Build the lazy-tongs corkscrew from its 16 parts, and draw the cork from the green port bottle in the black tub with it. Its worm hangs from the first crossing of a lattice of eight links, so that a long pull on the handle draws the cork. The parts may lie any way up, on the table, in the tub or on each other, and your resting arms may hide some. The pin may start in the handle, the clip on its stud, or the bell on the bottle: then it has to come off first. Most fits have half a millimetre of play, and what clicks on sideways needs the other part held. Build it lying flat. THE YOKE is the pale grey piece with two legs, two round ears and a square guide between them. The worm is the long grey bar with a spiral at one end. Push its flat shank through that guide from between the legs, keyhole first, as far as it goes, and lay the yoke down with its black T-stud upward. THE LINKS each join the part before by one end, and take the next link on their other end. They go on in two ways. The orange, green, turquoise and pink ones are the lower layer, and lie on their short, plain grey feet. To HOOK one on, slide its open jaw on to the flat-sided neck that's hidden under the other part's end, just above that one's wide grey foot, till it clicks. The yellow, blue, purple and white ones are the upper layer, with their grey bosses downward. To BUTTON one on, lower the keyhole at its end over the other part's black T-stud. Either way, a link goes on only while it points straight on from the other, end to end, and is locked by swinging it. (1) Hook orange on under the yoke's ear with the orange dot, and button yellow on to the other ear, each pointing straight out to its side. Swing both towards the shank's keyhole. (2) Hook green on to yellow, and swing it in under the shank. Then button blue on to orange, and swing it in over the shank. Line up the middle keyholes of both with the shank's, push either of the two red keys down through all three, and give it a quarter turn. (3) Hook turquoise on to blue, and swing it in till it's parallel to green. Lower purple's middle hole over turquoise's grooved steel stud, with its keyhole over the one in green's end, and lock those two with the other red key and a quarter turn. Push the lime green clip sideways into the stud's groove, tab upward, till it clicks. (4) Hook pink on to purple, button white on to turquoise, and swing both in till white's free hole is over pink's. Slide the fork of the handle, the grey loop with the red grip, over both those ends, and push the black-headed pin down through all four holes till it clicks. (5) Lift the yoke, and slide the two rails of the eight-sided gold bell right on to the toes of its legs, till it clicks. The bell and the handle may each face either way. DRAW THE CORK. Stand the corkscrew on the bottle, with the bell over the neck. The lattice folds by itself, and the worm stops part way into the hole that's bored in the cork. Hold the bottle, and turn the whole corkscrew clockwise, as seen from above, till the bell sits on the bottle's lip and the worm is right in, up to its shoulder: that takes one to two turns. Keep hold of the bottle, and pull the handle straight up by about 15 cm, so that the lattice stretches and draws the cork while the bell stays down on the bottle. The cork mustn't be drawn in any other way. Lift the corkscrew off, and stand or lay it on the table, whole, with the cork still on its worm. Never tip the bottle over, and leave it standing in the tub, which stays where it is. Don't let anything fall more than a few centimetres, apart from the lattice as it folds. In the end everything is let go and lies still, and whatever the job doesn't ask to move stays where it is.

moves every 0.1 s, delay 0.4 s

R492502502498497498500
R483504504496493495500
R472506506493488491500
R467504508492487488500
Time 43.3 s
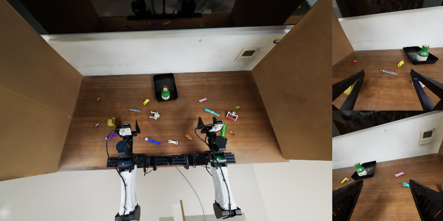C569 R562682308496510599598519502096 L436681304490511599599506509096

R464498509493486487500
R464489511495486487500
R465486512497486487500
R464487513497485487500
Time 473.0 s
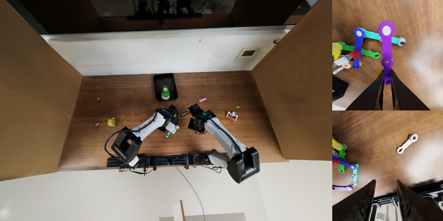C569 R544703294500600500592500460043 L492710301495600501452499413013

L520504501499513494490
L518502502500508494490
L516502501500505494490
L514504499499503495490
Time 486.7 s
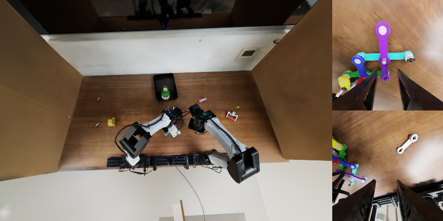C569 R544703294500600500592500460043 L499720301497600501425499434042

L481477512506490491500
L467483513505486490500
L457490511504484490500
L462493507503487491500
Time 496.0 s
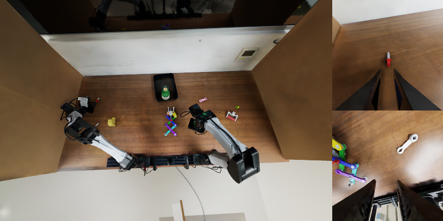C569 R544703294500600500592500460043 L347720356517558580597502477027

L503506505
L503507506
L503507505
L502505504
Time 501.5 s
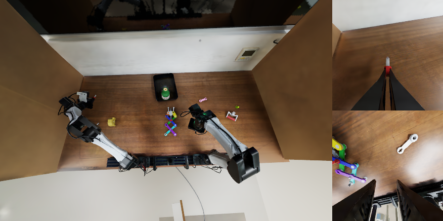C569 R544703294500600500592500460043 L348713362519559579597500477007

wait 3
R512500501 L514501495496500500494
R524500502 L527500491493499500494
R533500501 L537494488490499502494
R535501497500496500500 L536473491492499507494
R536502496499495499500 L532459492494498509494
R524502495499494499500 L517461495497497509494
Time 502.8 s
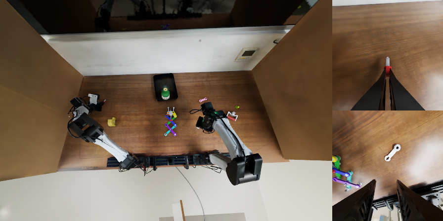C569 R558702297500600502589501455043 L366719356522571567597493477007

R507502495498494500500 L524475491494497505494
R501502495499495500500 L526477488493496505494
R500502495499497500500 L532479484491495505494
R500502494 L522479490494496505494
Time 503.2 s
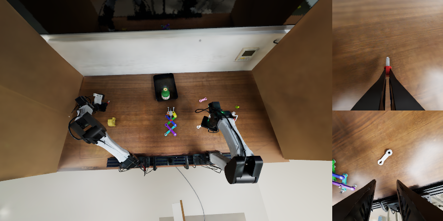C569 R565702297500600502590501456043 L376718352519578559597493478007

R500502494 L523480490494496505494
R500502496 L526482487493495504494
R500501497 L532482483491495504494
L523481490495495504494
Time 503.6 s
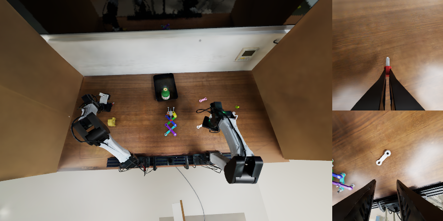C569 R566702297500600502591501459043 L387717348517584551598493479007

L523481490495495505494
L527483486493495504494
L532483483491494504494
L523482490495495504494
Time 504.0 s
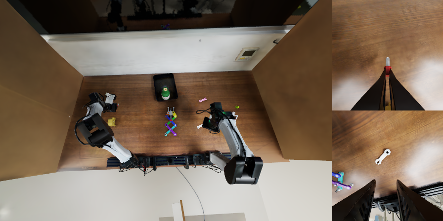C569 R566703296500600502592501460043 L398716344515590541598492480007

L522483490495495505494
L526484487493495505494
L530485483491494505494
L523484490495495504494
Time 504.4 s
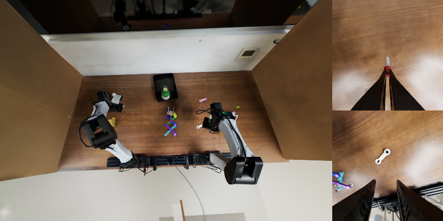C569 R566703296500600502592501460043 L409715340514594531598492482007

L522484490496494504494
L525485487494494504494
L531485484492494505494
L524485491496495504494
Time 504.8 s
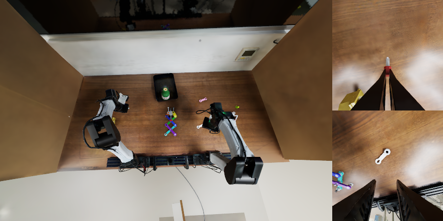C569 R566703296500600502592501460043 L420714336511597520598492483007

L522484493497494504494
L525482491496494504494
L530481490494494505494
L523480499499495504494
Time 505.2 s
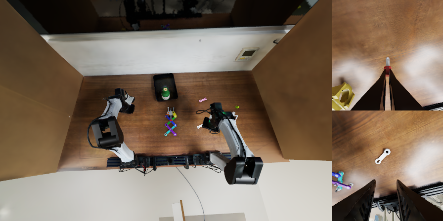C569 R566703296500600502592501460043 L431713331510599508598492484007

L522480503500494504494
L525482499497494504494
L531484496495494504494
L525489500498495503494
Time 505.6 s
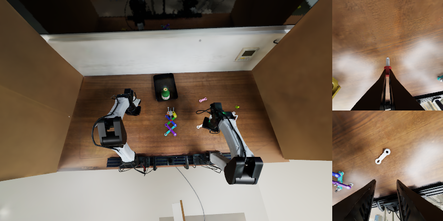C569 R566703296500600502592501460043 L442713325508600496599492486007

L525492499496494503494
L529491496494494503494
L535491495493494503494
L527492498496495502494
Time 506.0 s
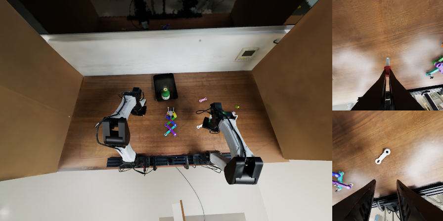C569 R566703296500600502592501460043 L452710322505599488599494488007

L528492498496494501494
L532491495494494501494
L538491494492494501494
L532493497495495500494
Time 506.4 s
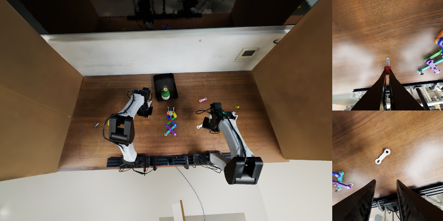C569 R566703296500600502592501460043 L462709318501598478599496489007

L532493497495494500494
L534491494494494500494
L540492492492494501494
L533493494495495500494
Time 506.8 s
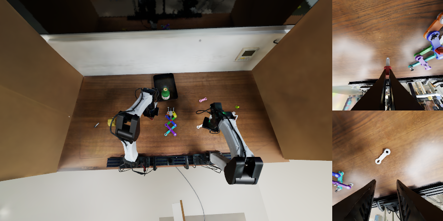C569 R566703296500600502592501460043 L472708314499595468600498491007

L530496496495494500494
L527495496495494500494
L526496497495495500494
L524497496495496499494
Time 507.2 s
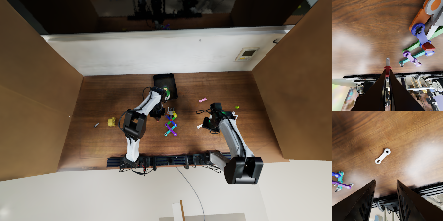C569 R566703296500600502592501460043 L483707311498591459600499493007

L521496497497496499494
L514499500499496499494
L509501501500496499494
L506503502500497499494
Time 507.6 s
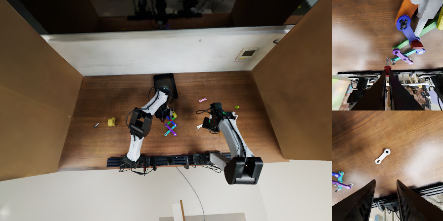C569 R566703296500600502592501460043 L491707308497588452600500495007

L505505503
L505507503
L505507502
L504505500
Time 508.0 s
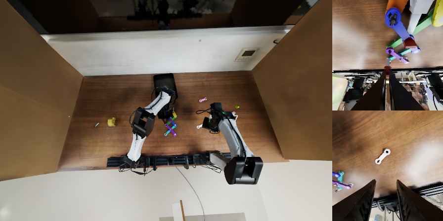C569 R566703296500600502592501460043 L495708307498586449600500497007

L502503499
L501502499
hold
hold
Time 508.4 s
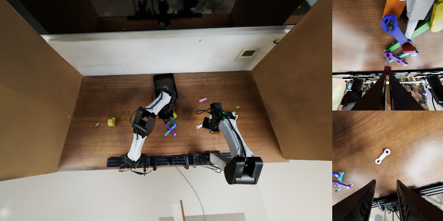C569 R566703296500600502592501460043 L496710307500586449600499497007

hold
L500501498
hold
hold
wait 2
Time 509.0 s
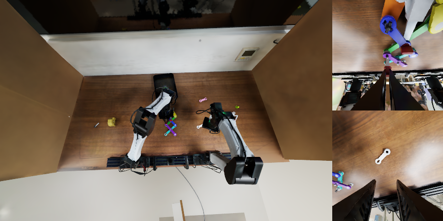C569 R566703296500600502592501460043 L496711307500586449600499498007

L500500500
L500502500
L500503500
L500503500500501501494
L500503500
L500504500
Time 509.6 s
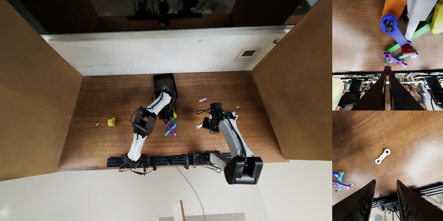C569 R566703296500600502592501460043 L496711307500586449600499499007

L499505500
L499505500
L498506500
L499506500501501501494
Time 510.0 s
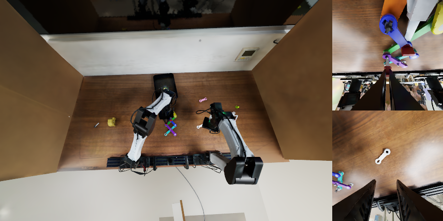C569 R566703296500600502592501460043 L497712307500586449600499498007

L499505500
L498503500
L498502500
L498502500
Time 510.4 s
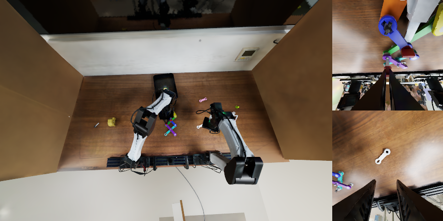C569 R566703296500600502592501460043 L497713307500586450600499498007

L498502500
hold
hold
L499502501
